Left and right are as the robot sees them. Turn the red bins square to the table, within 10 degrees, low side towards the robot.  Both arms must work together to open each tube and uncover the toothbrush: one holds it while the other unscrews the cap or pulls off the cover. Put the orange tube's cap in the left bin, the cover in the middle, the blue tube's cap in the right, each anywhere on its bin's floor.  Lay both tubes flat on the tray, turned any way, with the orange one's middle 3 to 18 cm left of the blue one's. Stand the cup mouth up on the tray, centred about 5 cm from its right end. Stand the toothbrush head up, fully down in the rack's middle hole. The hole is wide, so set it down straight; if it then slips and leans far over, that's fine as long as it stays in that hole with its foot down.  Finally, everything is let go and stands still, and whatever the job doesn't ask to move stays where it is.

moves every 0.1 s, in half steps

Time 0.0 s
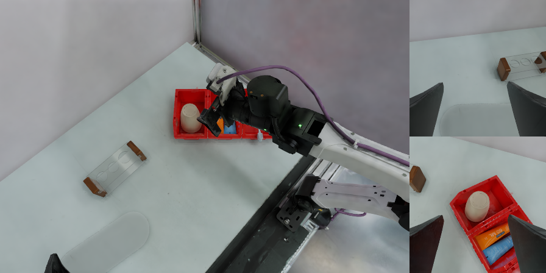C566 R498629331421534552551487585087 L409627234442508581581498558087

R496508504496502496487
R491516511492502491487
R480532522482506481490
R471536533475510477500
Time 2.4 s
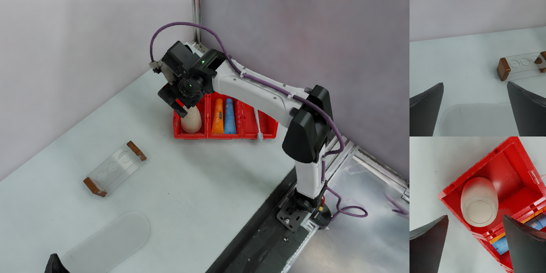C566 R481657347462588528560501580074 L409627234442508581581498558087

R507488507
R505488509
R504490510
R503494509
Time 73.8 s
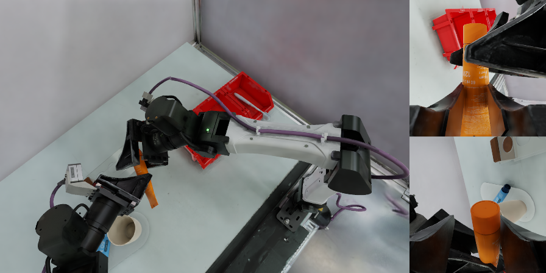C566 R449634289415553493550583522058 L459635284525537590558420517028

R523552530518496428500 L504536469463498549490
R528546526516498438500 L504534469466498540490
R531542521514500448500 L505534468469500532490
R535542517510502461500 L508536468474500519490
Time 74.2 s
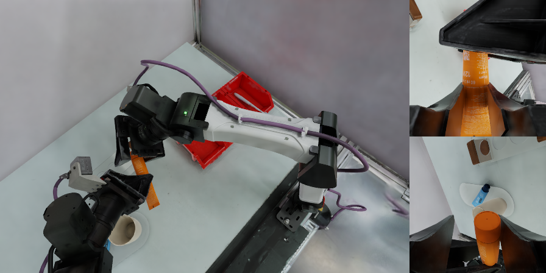C566 R448635292428569496565570529058 L458636283515548586571434524028

R532540511505504470500 L506530472481500509490
R527536508502504479500 L505520476487500504490
R520532506500504483500 L505510482493502501490
R517530506499502484500 L506504486
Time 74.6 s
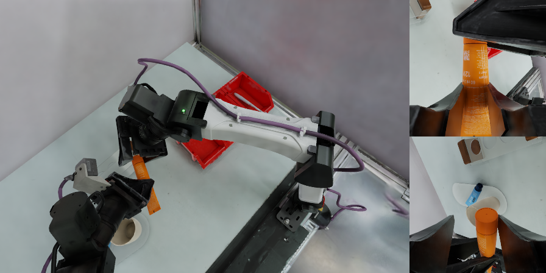C566 R450636293432574497570565531058 L459640281513555582574440529028

R517530506499504484500 L507500490
R514526506500502486500 L506498492
R508520506500502489500 L506498492
R504512504500502494500 L506496495
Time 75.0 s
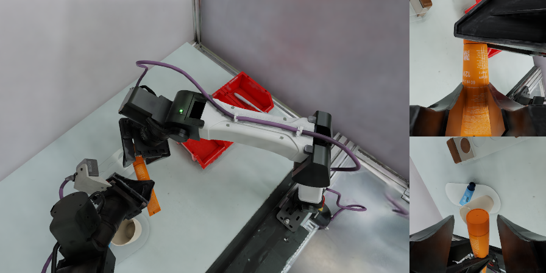C566 R452639293437577498573561530058 L459640280513556582574440529028

R503504503 L506496495
L504496496
L504500496
L504504499
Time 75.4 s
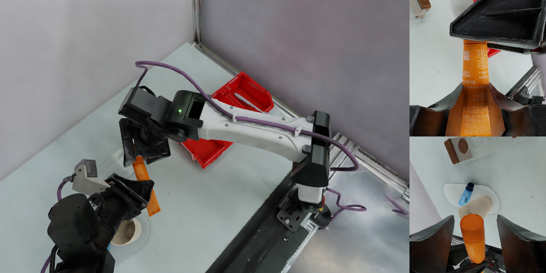C566 R452640293438578498574560530058 L459639280513555582575440528028

L504508499
L504508499
L501506499
hold
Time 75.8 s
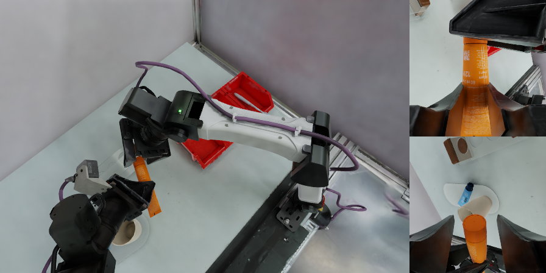C566 R452640293438578498574560530058 L459639280514556582575440528028

hold
R499494499
R497492500
R497490500
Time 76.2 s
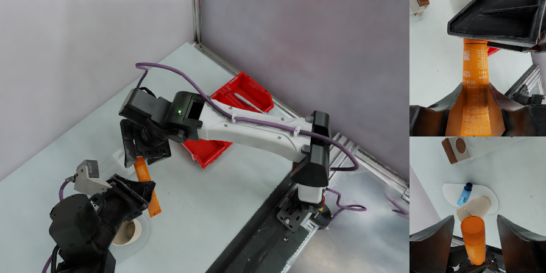C566 R452641293438579498575559530058 L459639280514556582575440528028

R497490500
R499492499
R500492500
R503486503
R504480504501500504500
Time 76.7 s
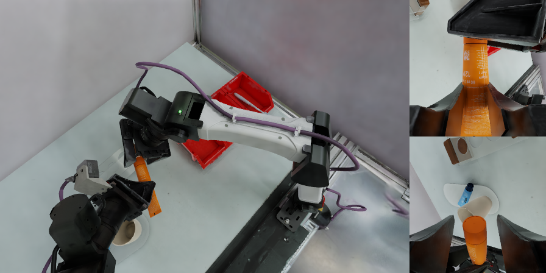C566 R452640293438578498574560530058 L459639280514556582575440528028

R507476504
R508474506500500506500
R505480506
R504486507
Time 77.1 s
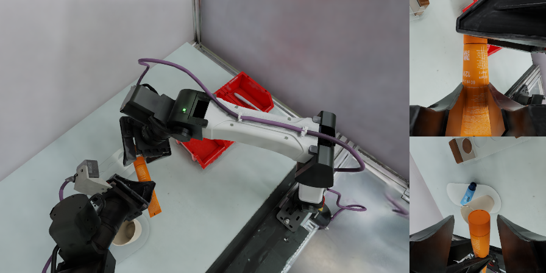C566 R453637293436576499573562531058 L459639280514556582575440528028

R504494507500500500460
R501498507500500500460
R501498507500500500460
R497496503499500501472
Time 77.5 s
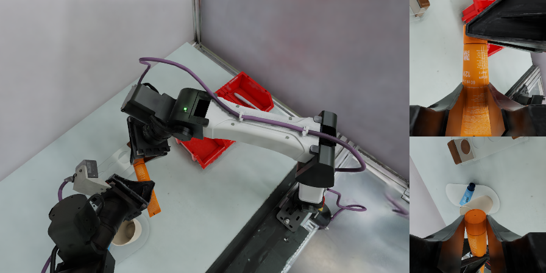C566 R453637294436577500573561531028 L459639280514555582575440528028

R497496503499500501472
R497496503499500501472
R497496503497498508490 L503504500500500494490
R496496501494498514490 L503504500503500489490
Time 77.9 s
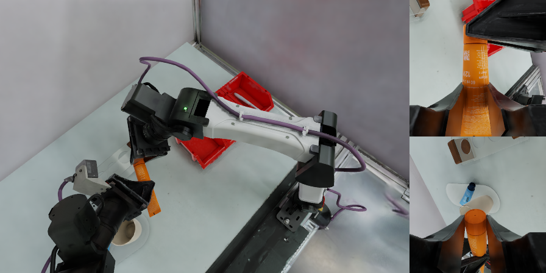C566 R453637294436577499573562530028 L459639280514555582574439528028

R494496500489498527490 L503504500508500473490
R492496500486500538490 L504504502512502461490
R486490500483500549490 L504498502520502451490
R480480502483500558490 L498490504523500448490
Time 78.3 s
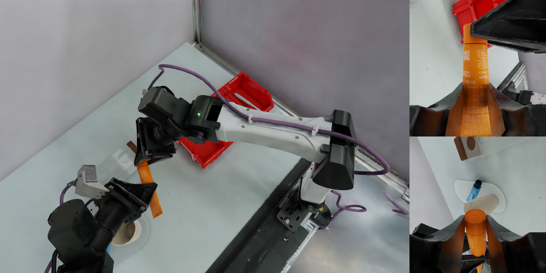C566 R455640293426567493564573525028 L461642279524549584564427524028

R476474504483500560490 L497484506524498447490
R473470503483500563490 L496480507526498446490
R473468503483500563490 L496480507526498446490
R474470505483500563490 L497480508526500446490
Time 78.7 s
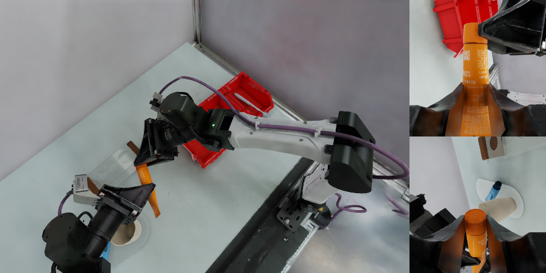C566 R454641293412546486544588517028 L460642279532534588543412518028

R477470505483500563490 L498480510527502444490
R479468504483502563490 L500480508527504444490
R480466502483502563490 L501478507527504444490
R479466498481500565490 L501478504526502446490
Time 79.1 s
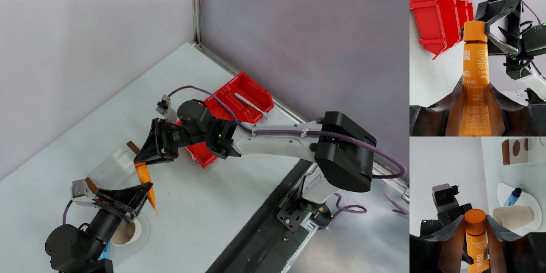C566 R453641294404525486524597509028 L460642280538518591523403509028

R480470494484496556490 L500482503521502452490
R486474491487496548490 L500486500517502462490
R490472490493496534490 L504484499512502475490
R495474489495498524490 L506486497507502485490
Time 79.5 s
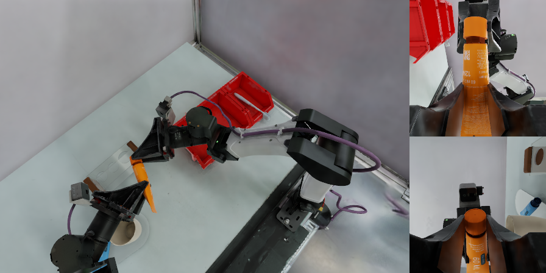C566 R451638296401502485502600503028 L459639281539501592504400500028

R493486493497498514490 L507496496503502489490
R493500498497498508490 L509508497497502491490
R487508512 L509516497496502493490
R481512524 L507520499495502494490
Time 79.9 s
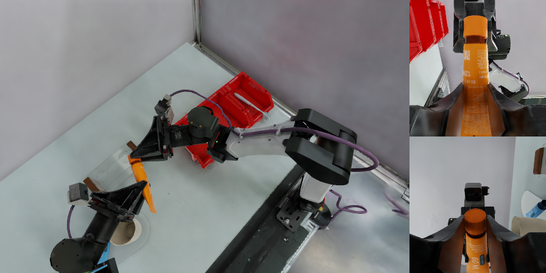C566 R451636296401498484498600502028 L459638280539498592501400498028

R479510536499498499490 L506518500494502497490
R479504545503498497490 L504510502
R496506540512496486490 L497506494497502506490
R513528534519496471490 L483504488498500513490
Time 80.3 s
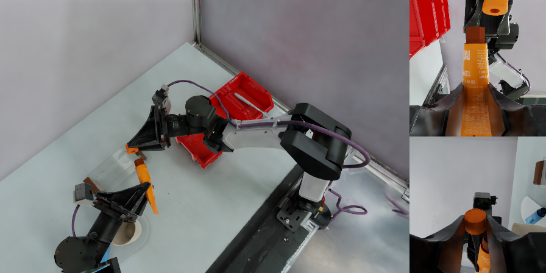C566 R449634303401499484498600505028 L460640280542501591499400501028

R528554526525496454490 L461504473498500527490
R539550521528494448490 L444502462499502542490
R543536517533494450490 L428494450501502554490
R546538517534492449490 L427482446504506562490
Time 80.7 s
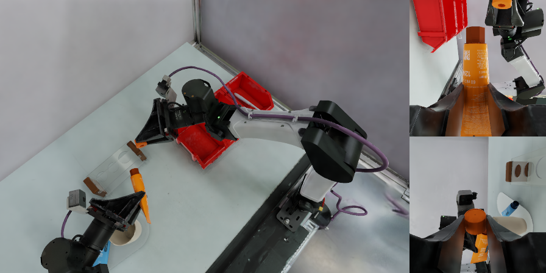C566 R454637308403520484516597519028 L454646274542512590512401508028

R551554516531492446490 L429474449507510565490
R553564518531492443490 L432476449505512567490
R557568520531494440490 L435484443502512567490
R560564520533496441490 L437490439501512565490
